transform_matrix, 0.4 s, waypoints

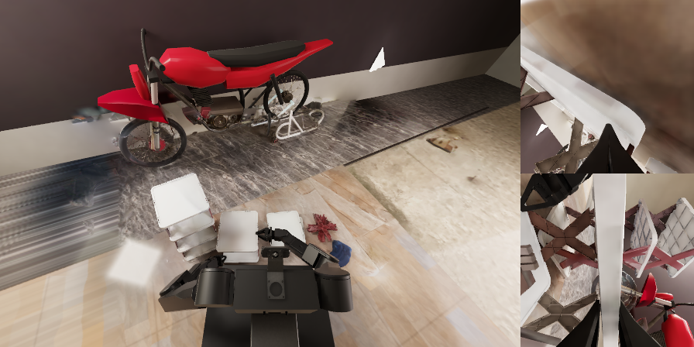R 379 56 221, 6 100 -1, 1 1 100, 17. L 294 271 27, 49 -56 -67, 12 80 -59, 0. Camera -123 65 1420, 64 -2 -77, -1 -100 2
right matrix: -0.998 0.008 0.063 0.379 0.063 0.008 0.998 0.056 0.007 1.000 -0.009 0.221; gripper: 0.017
left matrix: -0.866 0.116 0.487 0.294 -0.211 0.798 -0.565 0.271 -0.454 -0.591 -0.666 0.027; gripper: 0.000

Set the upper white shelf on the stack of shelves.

right matrix: -0.988 0.011 0.153 0.412 0.154 0.021 0.988 -0.084 0.008 1.000 -0.022 0.237; gripper: 0.000
left matrix: -0.875 0.109 0.471 0.291 -0.202 0.803 -0.561 0.273 -0.439 -0.586 -0.681 0.024
